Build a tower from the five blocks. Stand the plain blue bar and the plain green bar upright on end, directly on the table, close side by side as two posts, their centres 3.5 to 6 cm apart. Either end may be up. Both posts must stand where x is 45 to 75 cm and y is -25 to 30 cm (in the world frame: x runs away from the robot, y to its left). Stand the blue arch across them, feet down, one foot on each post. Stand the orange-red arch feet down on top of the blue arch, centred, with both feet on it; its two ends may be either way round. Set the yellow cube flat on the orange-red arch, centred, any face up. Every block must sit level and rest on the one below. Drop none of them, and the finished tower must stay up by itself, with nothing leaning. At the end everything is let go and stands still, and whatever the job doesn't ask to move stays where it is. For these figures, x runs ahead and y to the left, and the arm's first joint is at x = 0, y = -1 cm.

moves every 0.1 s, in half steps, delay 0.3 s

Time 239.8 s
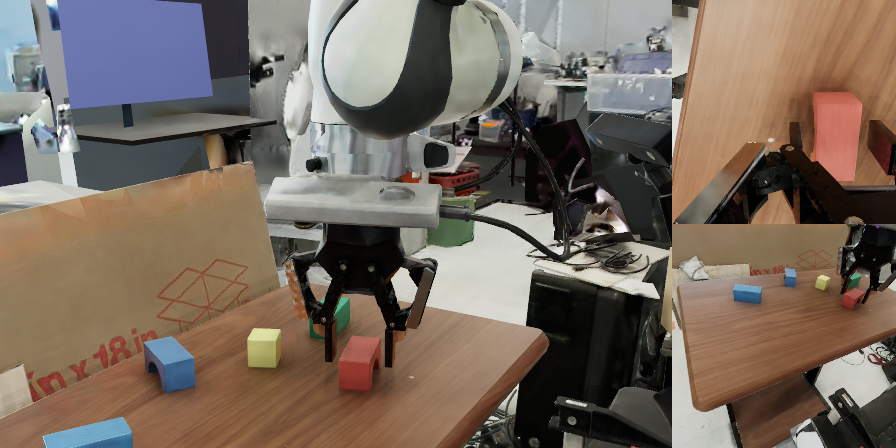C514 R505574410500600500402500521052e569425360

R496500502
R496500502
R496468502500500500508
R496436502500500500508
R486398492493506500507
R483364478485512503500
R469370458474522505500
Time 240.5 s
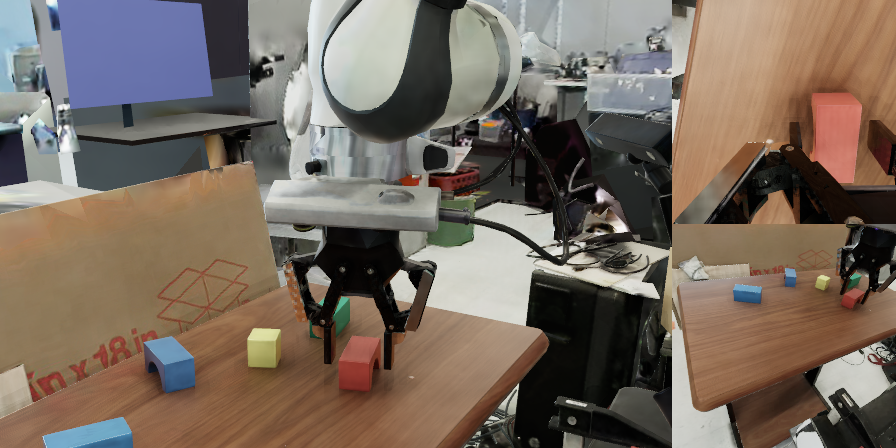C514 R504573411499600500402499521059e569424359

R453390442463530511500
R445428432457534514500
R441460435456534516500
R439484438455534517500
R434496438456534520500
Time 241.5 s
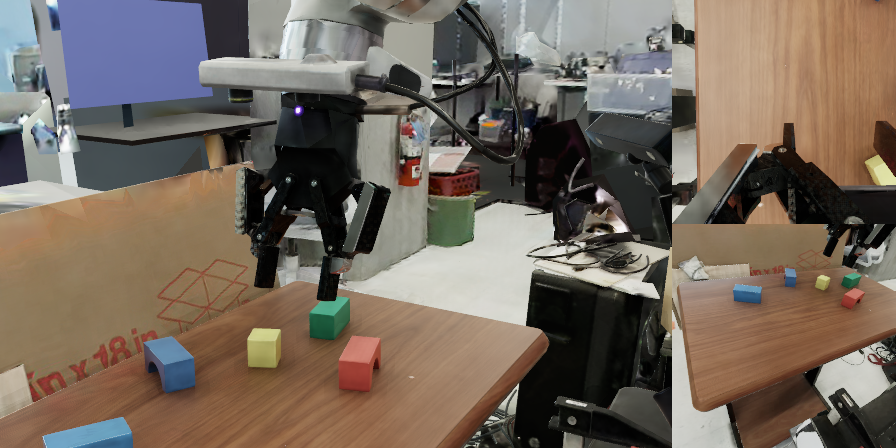C514 R489554398483594472415500553060e574420357

R419514452465532535500
R423516454470530536500
R431516459474528531500
R439512466478524529500
R455502478487516522500
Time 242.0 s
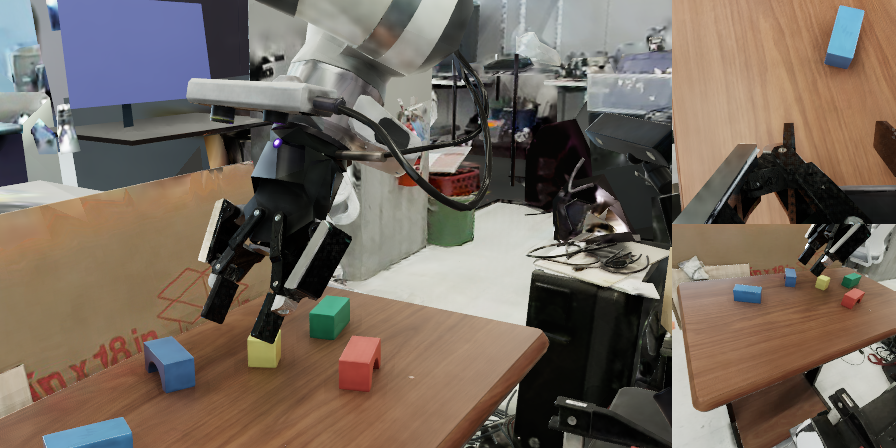C514 R476558386459580457430502571060e571425362

R459496483490512522500
R461492487491512520500
R460490488491512520500
R462492489493510519500
R464492490494510518500
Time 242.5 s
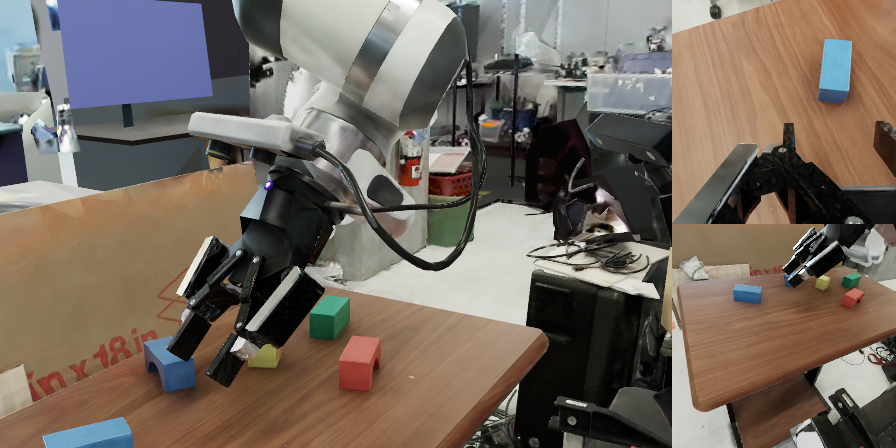C514 R470563382447572455438503578060e569429366

R464492490494510518500
R463492492494510518500
R465490493494508518500
R469488498496506514500
R473486503497506512500
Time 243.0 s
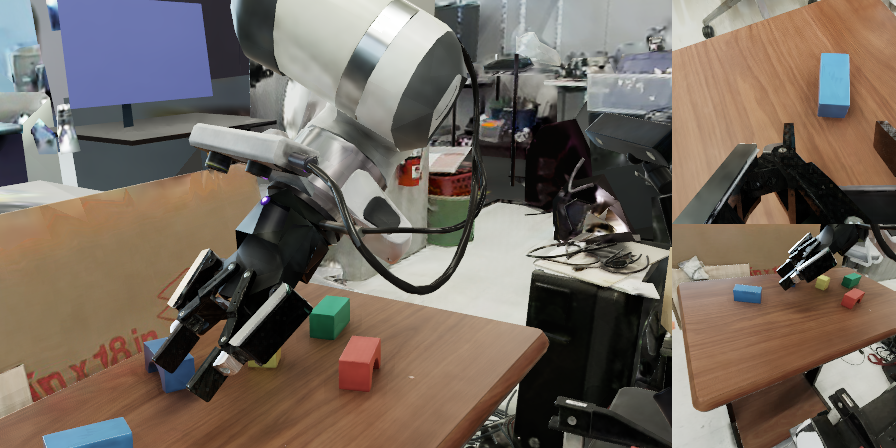C514 R467564379442568456442503581060e569430368

R475482504499506513500
R476480502499504513500
R478480501499504513500
R482484503499502509500
R489492503499502506500
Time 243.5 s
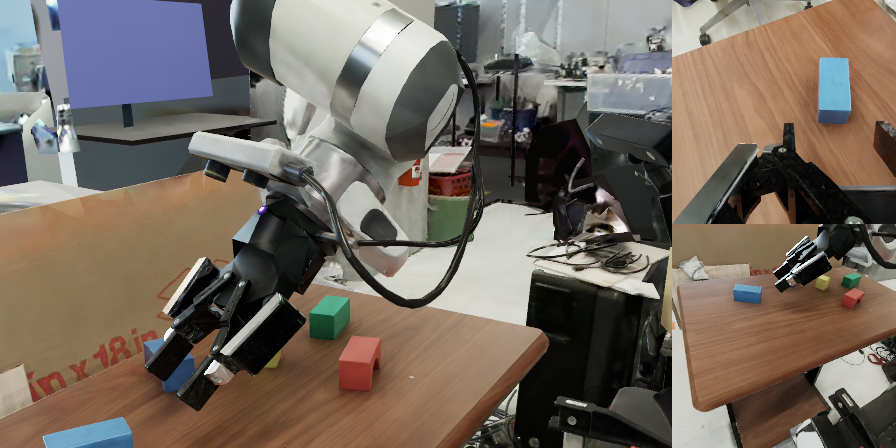C514 R465565378439566456443502582060e568431369

R492496502
R497500498
hold
hold
hold
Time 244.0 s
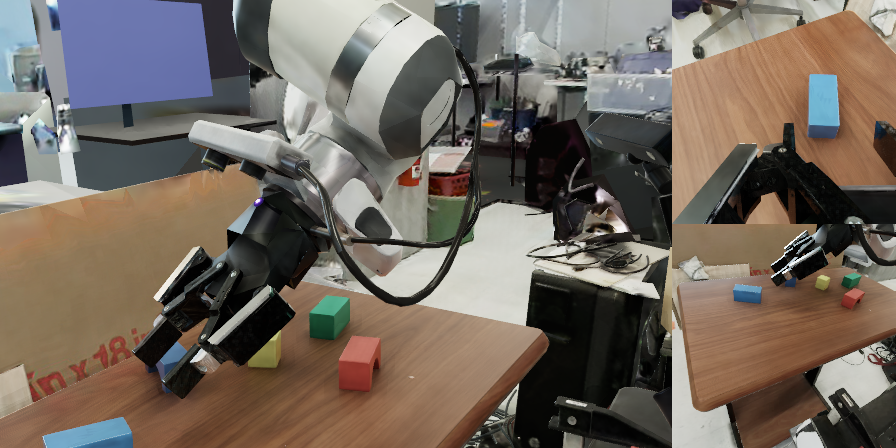C514 R463563379436563457444500583060e569431370

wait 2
R484516488500506500500
R468534476500510500500
R454552468501510498500
R445566463502508497500
R448560469502504497494
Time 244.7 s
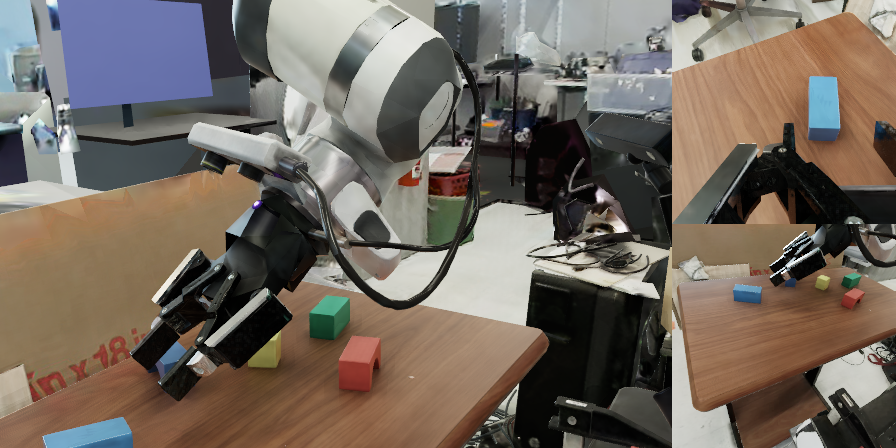C514 R462563378434562458446500584060e568433371

R455550478503502499494
R472530493503502499495
R485516503
R493506508
R496500507
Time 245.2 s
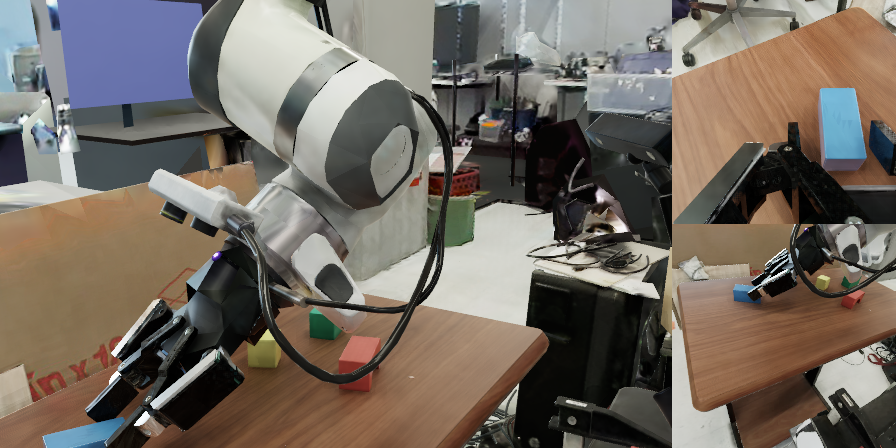C514 R454572371433562459449501586053e562439372

R498500503
hold
R500502500501500498460
R500500500501500498460
R500500500501500498460
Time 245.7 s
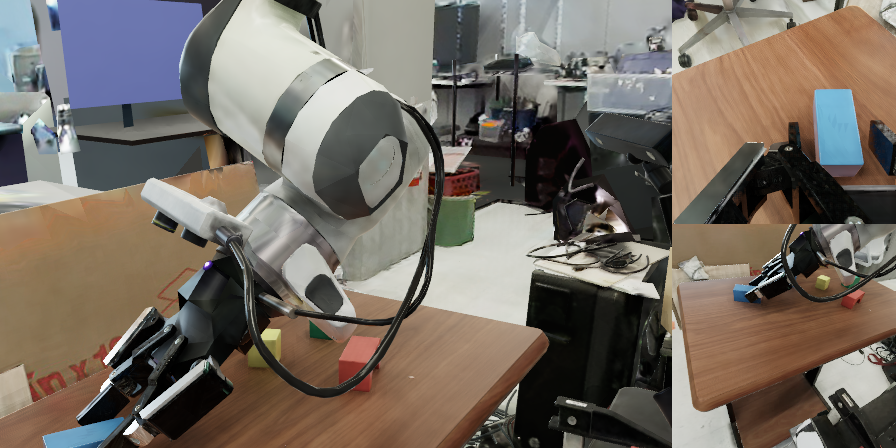C514 R453573372433563460449501586053e561441373

R500500500501500498465
R501500498501500498472
R503500499500500500472
R504500500500500500472
R503500502
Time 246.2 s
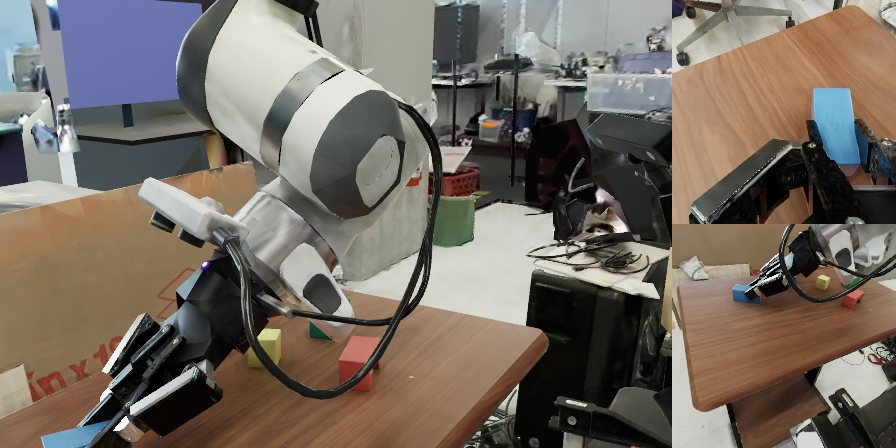C514 R453573372433563461449500586028e561441372

R503500502
R503500502
hold
R504476500
R504450500501498498490
R513434505508490486490
R525424505514482476490
R536430502520474466490
R543442498523472460490
R548458493526470460490
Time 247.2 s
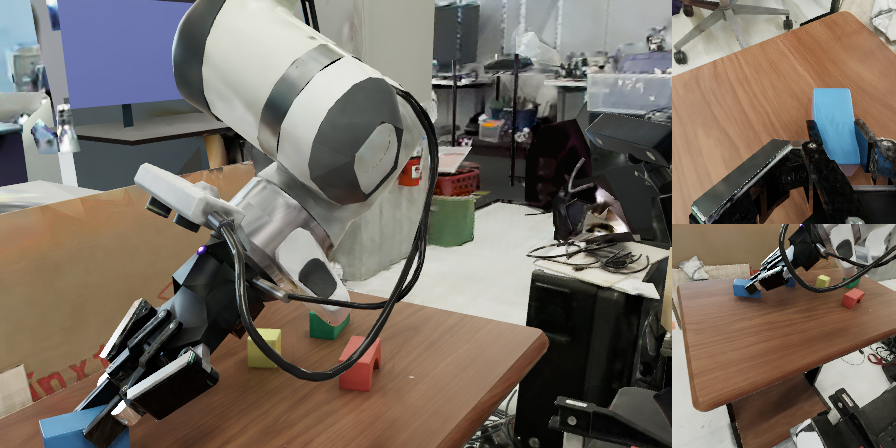C514 R452568375436566461447499585028e561438369

R553472497526470460490
R556484500528470461490
R557490506530470462490
R556492508531470463490
R552492510531470463490
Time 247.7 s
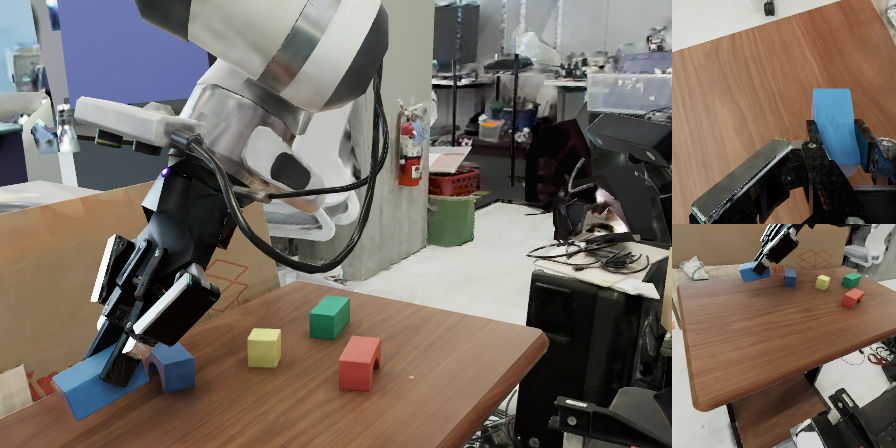C514 R456560377459585466433498575028e561429358

R548492512533472464490
R545492515535472465490
R543492518537472469490
R543494521537472469490
R545496522539472470490
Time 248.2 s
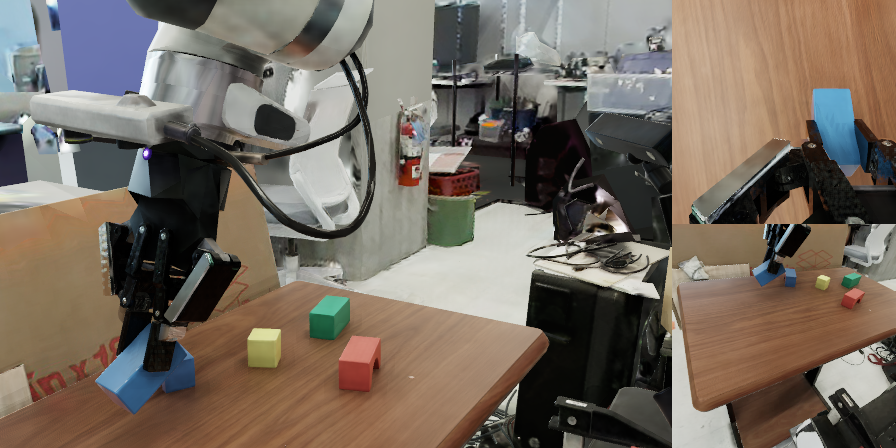C514 R463559379480596478422498562028e560426350

R546496525541472471490
R545496526542474472490
R545498526544474473490
R548498526545474475490
R550502525546474476490
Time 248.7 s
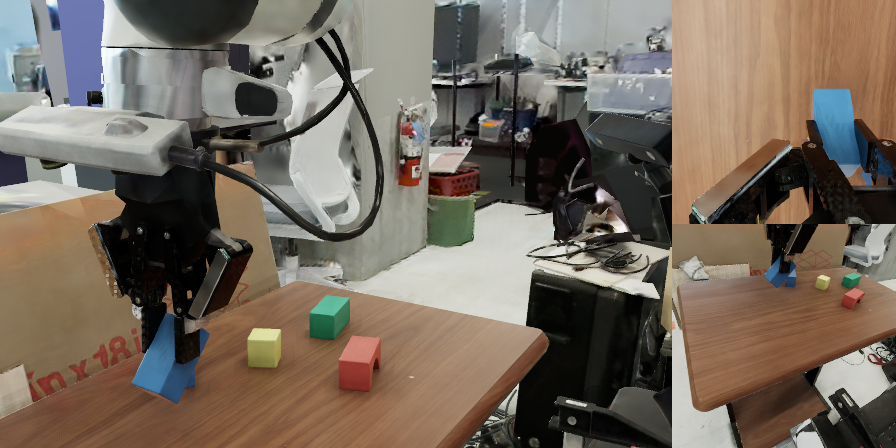C514 R468558381498600500412498547028e559425343

R555504525547472479490
R555506525547472479490
R552508526547472484490
R549512527548472486490
R545518526547472491490
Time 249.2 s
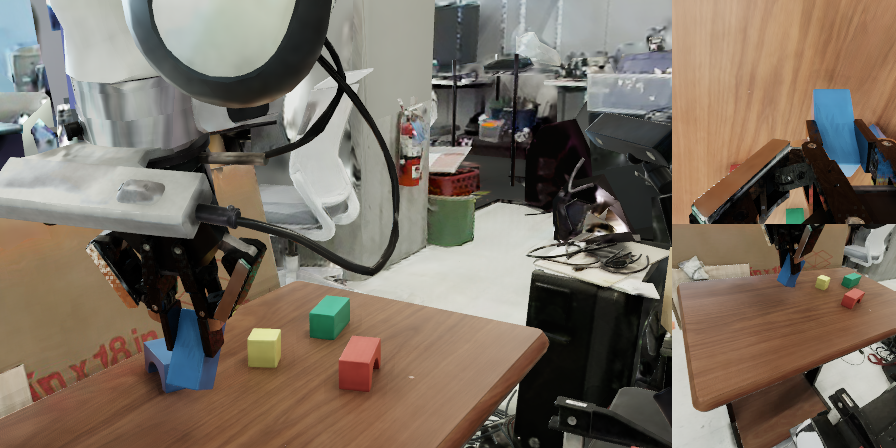C514 R472558385508596527405499530028e557425336

R540526523544474493490
R532528521534480494490
R524530519524486495490
R515528518515490497490
R509526519513492498490
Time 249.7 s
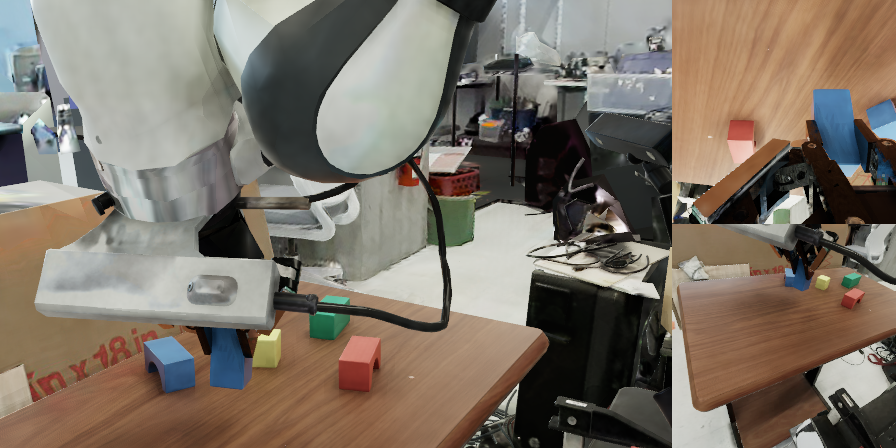C514 R479560388507583555401500513028e556425329

R509526519512492500490
R509526517510494499490
R510528515510494499490
R508522514508494498490
R508516514508494498490
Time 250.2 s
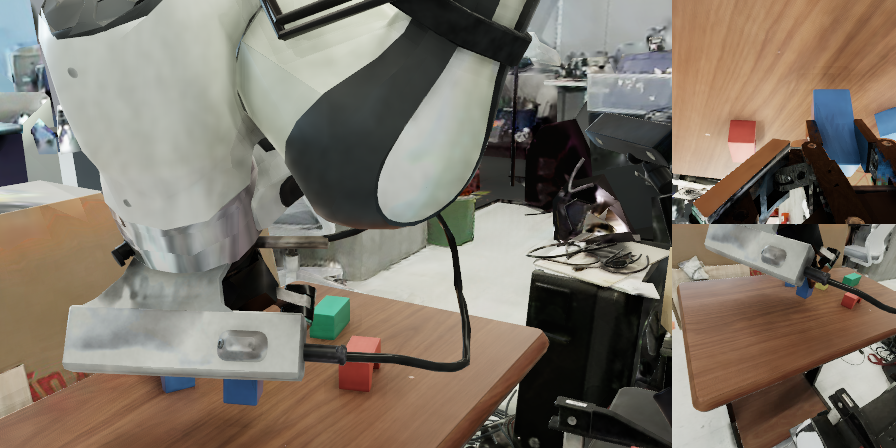C514 R480564389506580560401500510028e554427326

R505510515507494500490
R505506515507496500490
R504506514507496500490
R505506515507496500490
R505506512507496500490
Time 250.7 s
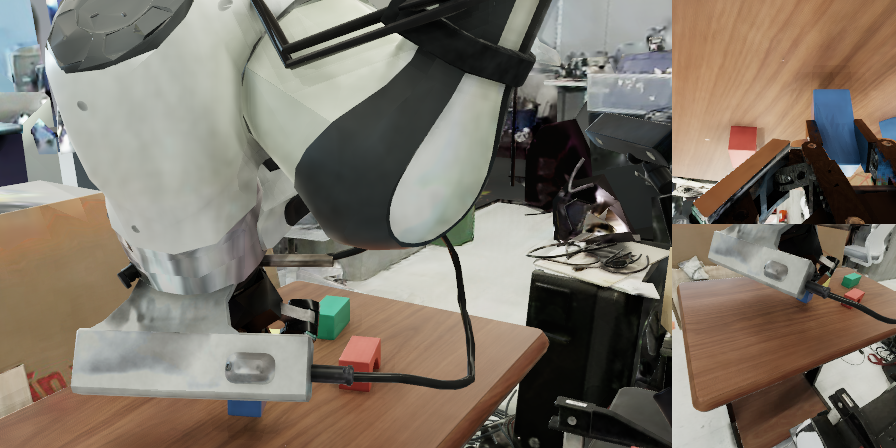C514 R481566388506579561400501509028e553428326

R505506508
R503504502
hold
hold
hold
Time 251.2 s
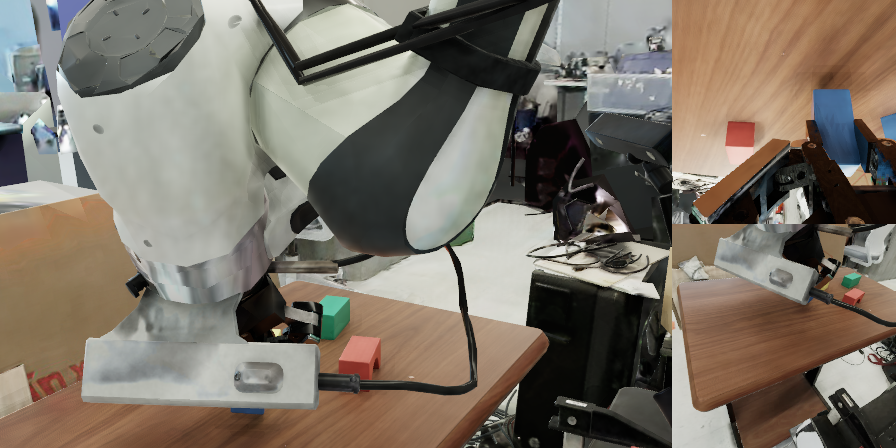C514 R481567390505577563400500508028e552429326

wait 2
R501506498
R501514498
R501518498
R500520500
R499516502
R498512503
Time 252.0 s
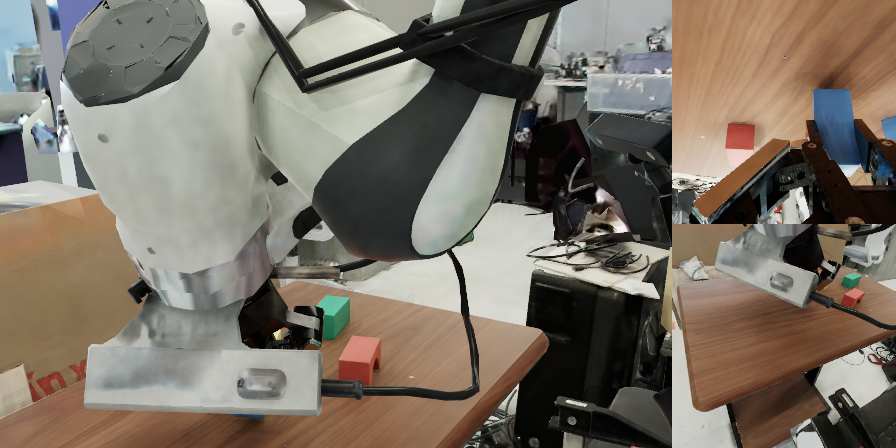C514 R481568390505577563400500507028e552429325

R496506502
R495504504
R495502504500500500524
R494502503500500500524
R494502503500500500524
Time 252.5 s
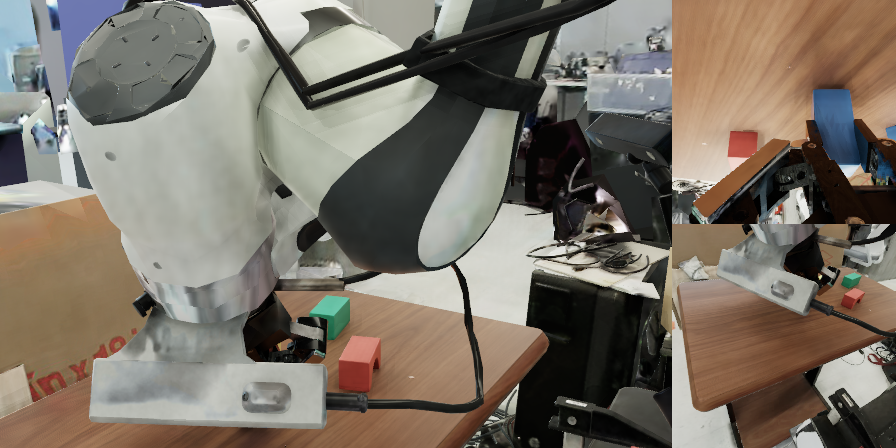C514 R482569390505577563400500507028e551430325

R494502503500500500515
R494502503
R496502502
hold
hold
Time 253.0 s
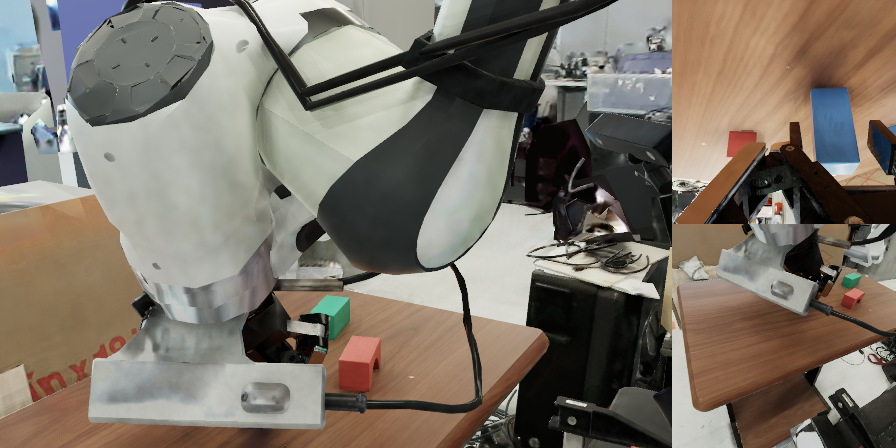C514 R482570390505577563400500507052e551430325

hold
hold
hold
hold
R499478478497500501507
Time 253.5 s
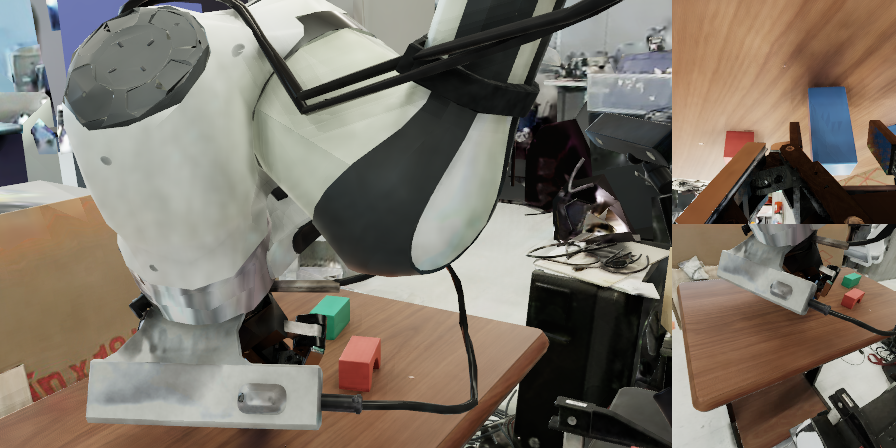C514 R481570391505577564400500508052e551430325

R498454460497500501507
R501410466498502499507
R510368478
R530360520498510496500
R547370554495516497500
R563420574492518498500
R569466585490518497500
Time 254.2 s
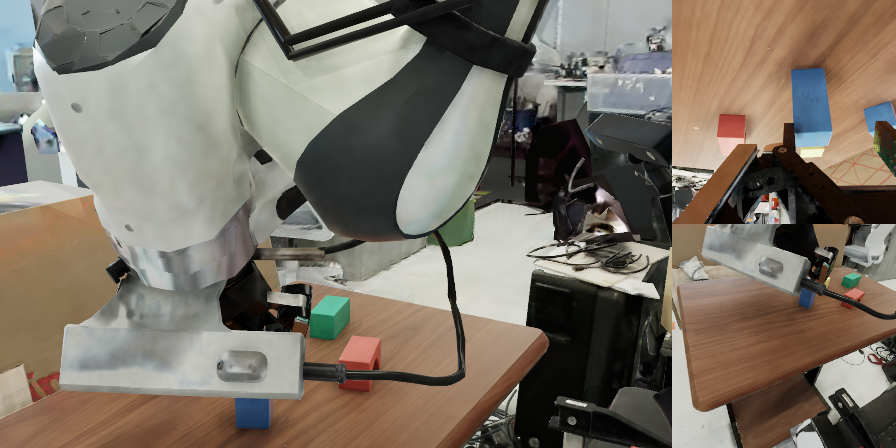C514 R478560389503576565400499507060e554427326

R568500582490518494500
R558524574490516494500
R545534569490514497500
R537542571492512498500
R524534549494510499500
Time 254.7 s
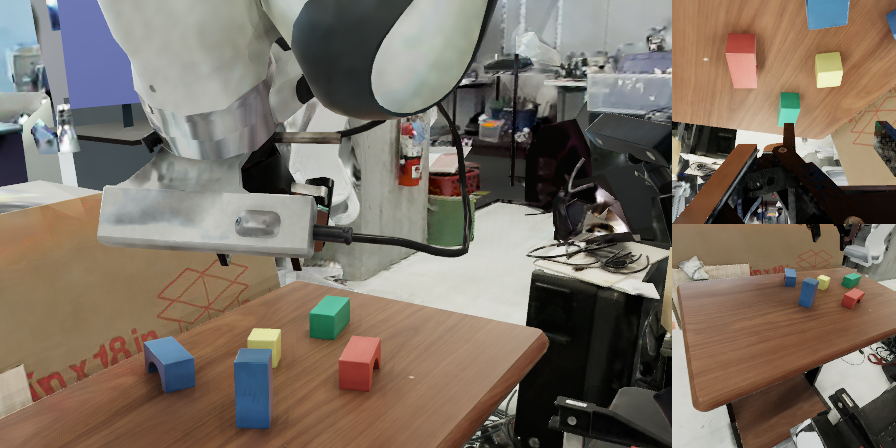C514 R484547406510576564401498517060e562421332

R518538552494510499500
R513536552494510499500
R512536554494508499500
R511534553497508498500
R506526536497506498500
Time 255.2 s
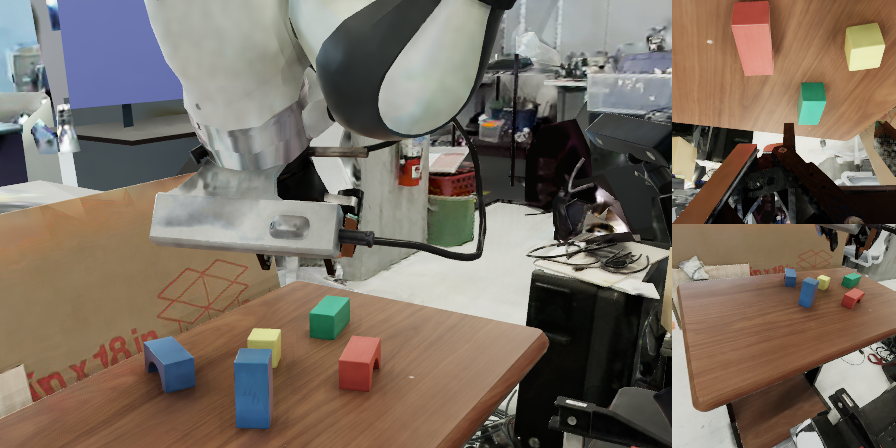C514 R491553418514578561403499524060e559423337

R504524528497506498500
R502520520
R502518520
R503516518
R503514518496504500500
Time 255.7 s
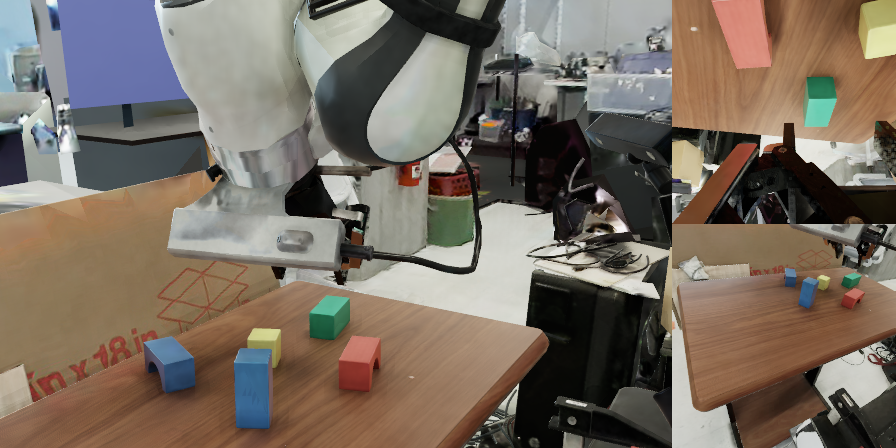C514 R493558427517578560404500528060e555428340

R504514516
R504514516
R504514514
R503510511
R501506505
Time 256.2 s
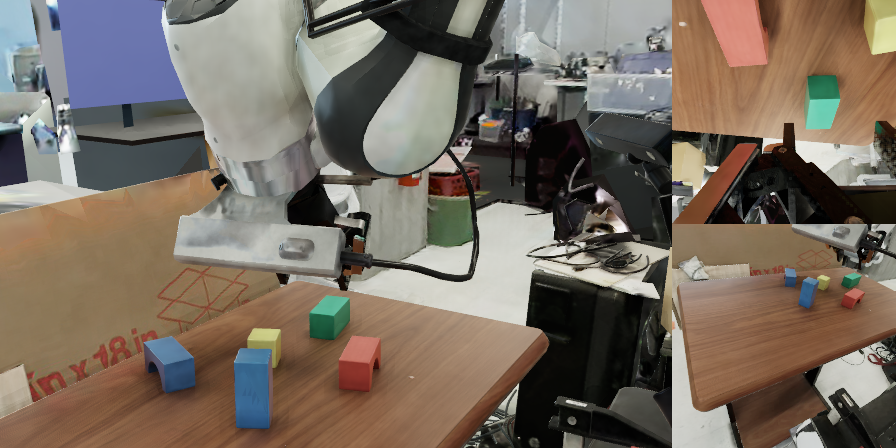C514 R494560431518579559404499529060e553430342

R499504502
hold
hold
hold
hold
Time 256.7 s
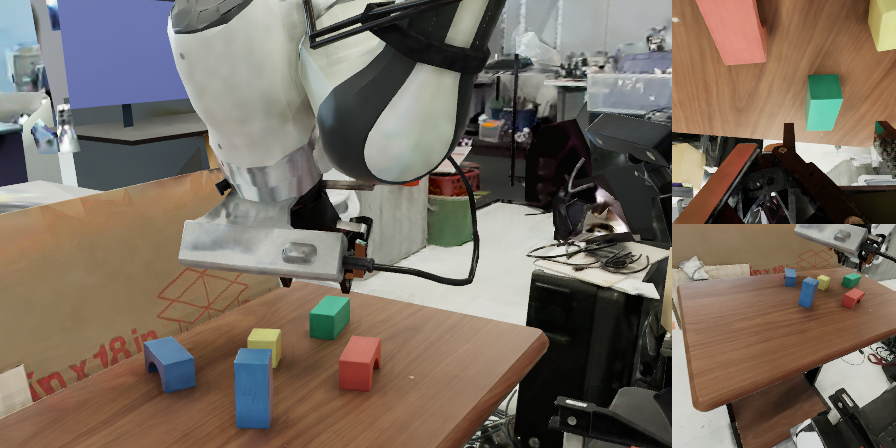C514 R495562432518579559404499529060e553431343

hold
hold
hold
hold
hold
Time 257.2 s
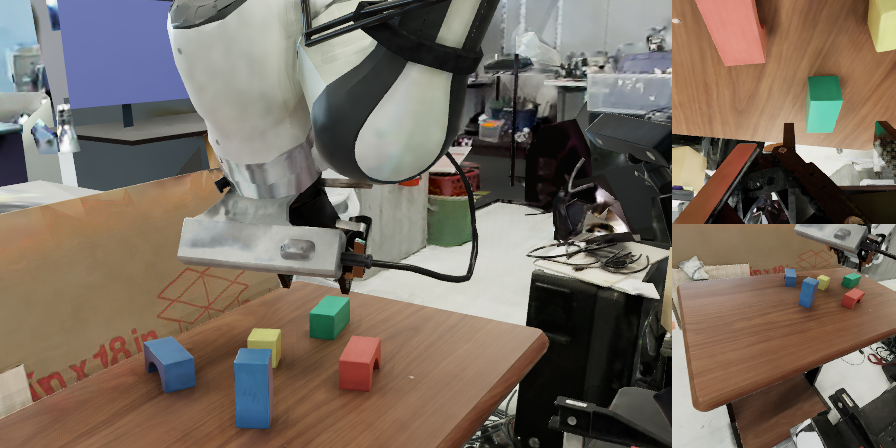C514 R495562432518580558404500530060e552431343

hold
hold
hold
hold
hold
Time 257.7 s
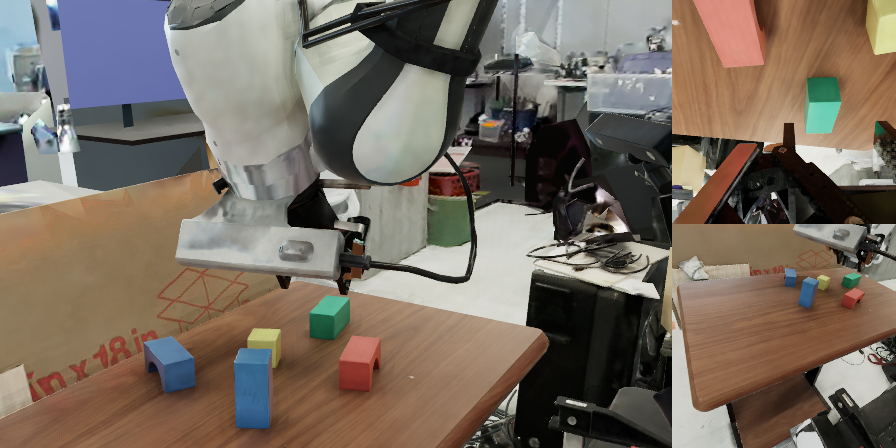C514 R494562432518579558404500529060e552432342

hold
R509512524
R516524547500502500500
R517550554
R512572554
R504574540499500502494
R498566527500500500494
R493542517500500500494
R490520508
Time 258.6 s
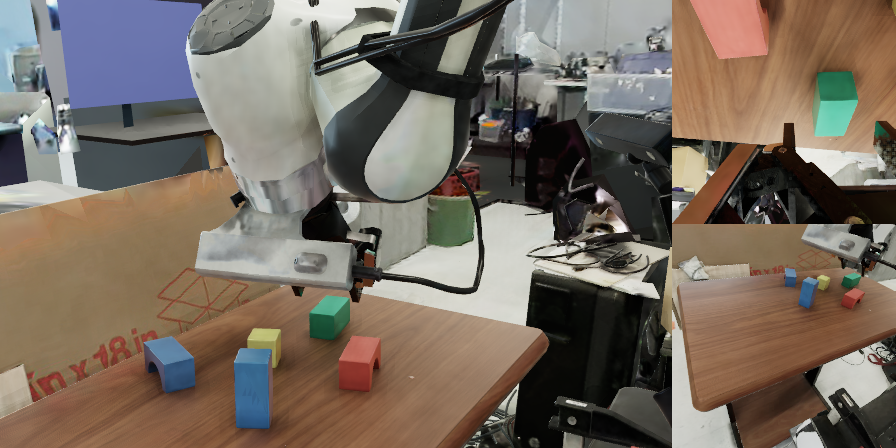C514 R498567438519579558405501530060e549435345

R490506506
R492500502
R496500500
hold
R498502499498502503460
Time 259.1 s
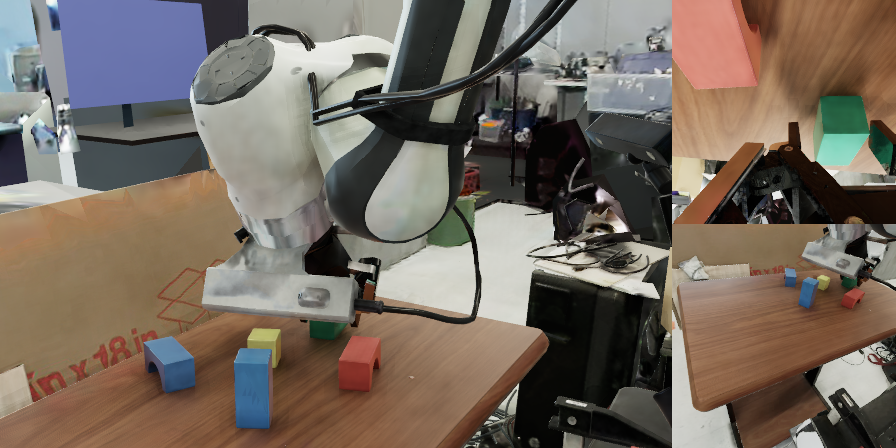C514 R498574441520579558404502529053e545441347

R498502499498502503460
R498502499498502503460
R499500497499502502466
R500500496499500502472
R501500494500500500472
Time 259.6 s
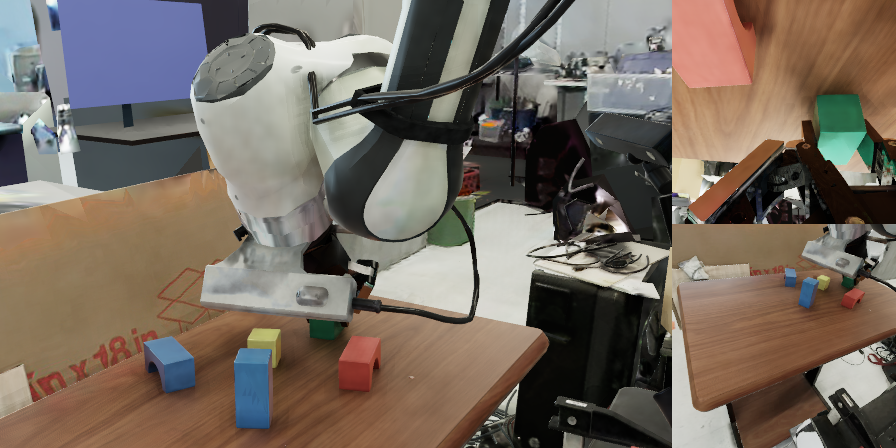C514 R497574441519579558405501530028e545441347

R501500494500500500472
R501500494
R501500494
R503500495
R503500495
R505472496
R505446496
R502404489489498503490
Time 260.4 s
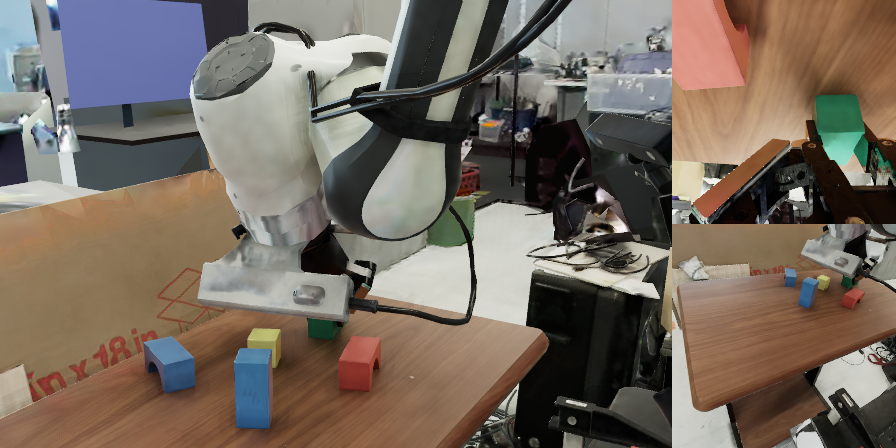C514 R497574441519579558405500531028e546440348

R502368480479496504490
R503370467464492506490
R505384456453490509490
R506418450447490511490
R507448448447488511490
R503476448446488510490
